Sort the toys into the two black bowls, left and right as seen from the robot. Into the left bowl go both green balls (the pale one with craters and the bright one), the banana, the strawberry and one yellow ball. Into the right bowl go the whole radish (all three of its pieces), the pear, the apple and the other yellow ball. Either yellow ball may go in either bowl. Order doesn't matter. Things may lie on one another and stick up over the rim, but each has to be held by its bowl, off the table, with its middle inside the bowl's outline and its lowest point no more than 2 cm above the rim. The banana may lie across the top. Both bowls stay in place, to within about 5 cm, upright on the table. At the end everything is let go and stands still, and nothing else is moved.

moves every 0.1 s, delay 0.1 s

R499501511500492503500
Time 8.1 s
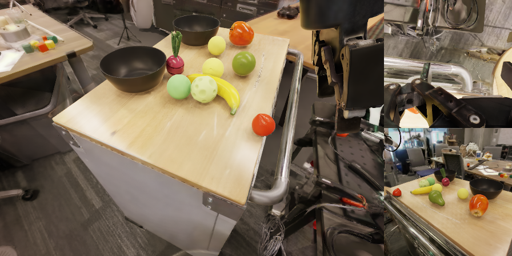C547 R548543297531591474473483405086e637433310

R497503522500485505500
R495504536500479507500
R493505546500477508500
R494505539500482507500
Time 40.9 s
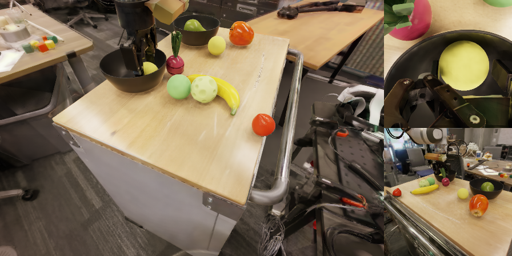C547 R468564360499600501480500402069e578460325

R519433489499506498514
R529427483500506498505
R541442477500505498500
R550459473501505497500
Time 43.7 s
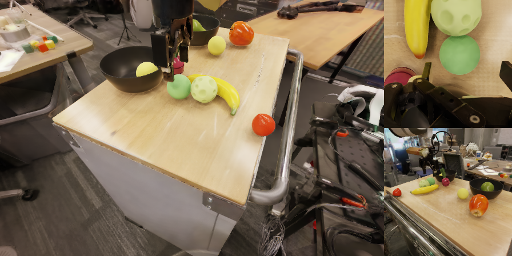C547 R490556347501600500468500405084e597444319

R502497500
R502497500
R501497500
hold
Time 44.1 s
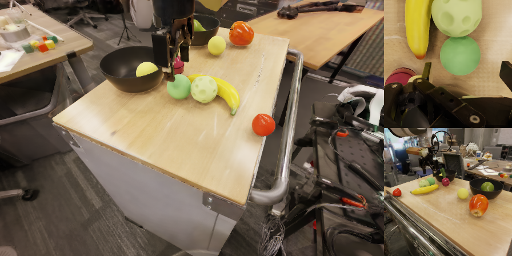C547 R491556347501600500468500405084e597444319

hold
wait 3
R500508500500498500500
R500515501500497500500
R500526501500495500500
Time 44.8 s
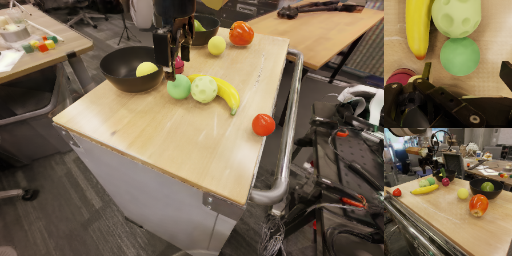C547 R491556347501600500468500405084e597444319

R498534502500494500500
R497535502500493500500
R496533503500492500500
R495523503499494500500
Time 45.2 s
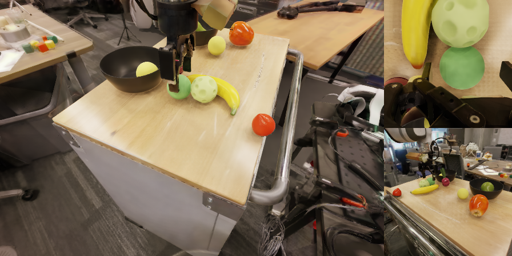C547 R492563346501600501472501404084e596445319

R495515504499496501500
R494508504499497501460
R495505503499498501460
R495504502499498501460
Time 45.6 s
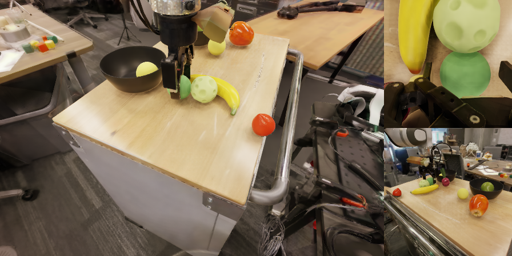C547 R492567346501600501474501403077e594446319

R495504502499498501460
R496504502499498500460
R496504502499499500460
R496503502499499500460
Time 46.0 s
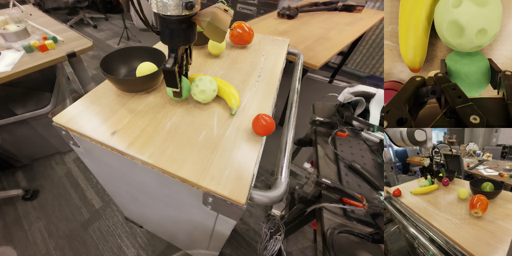C547 R492568347500600501476501403050e593446320

R496502501499500500460
R496502500499500500460
R496502500
R497502500
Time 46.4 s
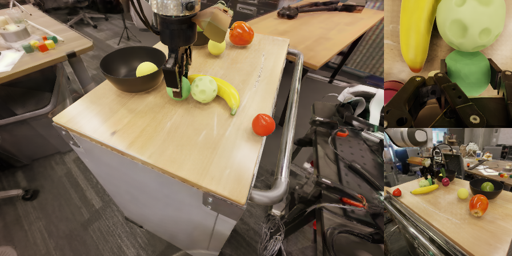C547 R491568347500600501476501403050e593446320

R498502500
hold
R499494500
R498486500
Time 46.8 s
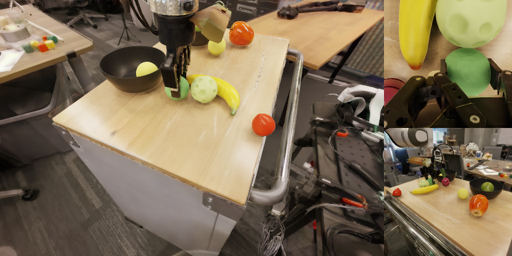C547 R490568347500600500476500403050e593447320

R498474500
R499463500
R501456500
R504452500
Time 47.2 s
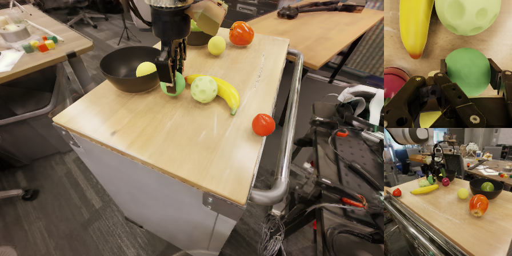C547 R487563348499600500476500403050e593446320

R508461500
R510472500
R512483500
R512489500
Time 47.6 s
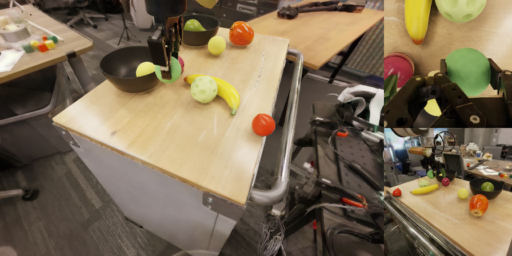C547 R486555348498600500476499403050e595445320

R512490499
R512490500
R510490500
R508492501
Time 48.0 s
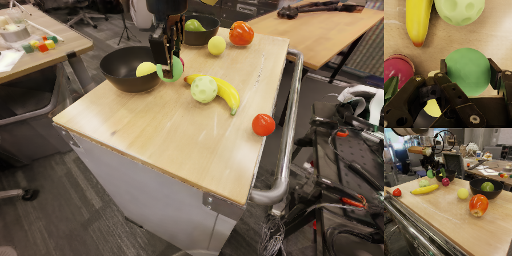C547 R487554347500600499477499403050e595445320

R506495501
R505499501
R504502500
R502503499
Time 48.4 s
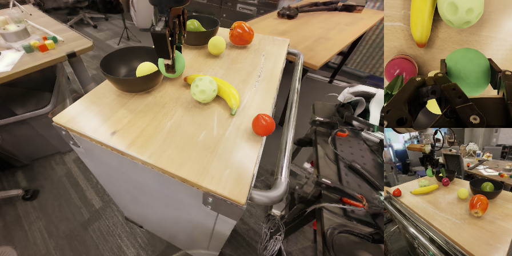C547 R489552348500600500477500403050e597444320

R500503499
R499501499
R498500500
R497500500
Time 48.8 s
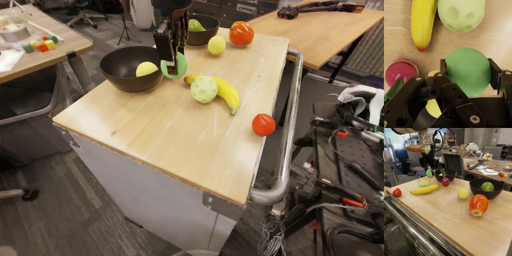C547 R490553348501600500476500403050e597444320

R497500500
R497500500
R497500500
R497500500
R498500500
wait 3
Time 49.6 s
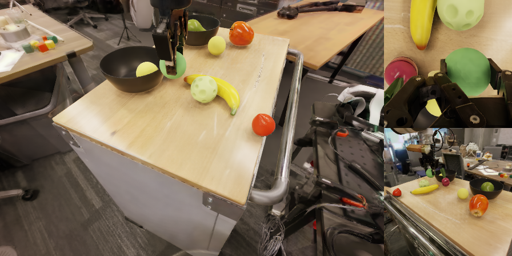C547 R489553348500600500476500403050e597444320

R497492501500497500490
R493484502500493500490
R480479507500490500490
R468477511499488499490
R467482512499489498490
R460491515499489497490
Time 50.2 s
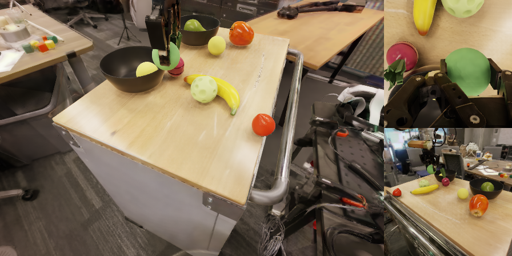C547 R484546349498600501483501402050e596444320

R455499517499489497490
R450502519498489497490
R447509519498489497490
R445515518497489497490
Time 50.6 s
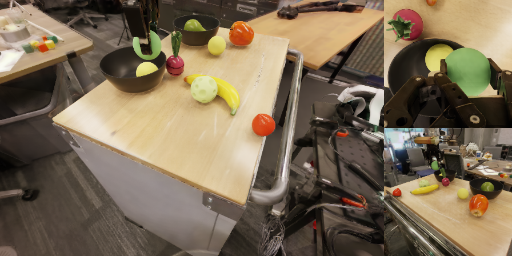C547 R474543353498600503491503400050e588450321

R446519516496489497490
R452531513496488497490
R460537510496488498490
R468539507495489498490
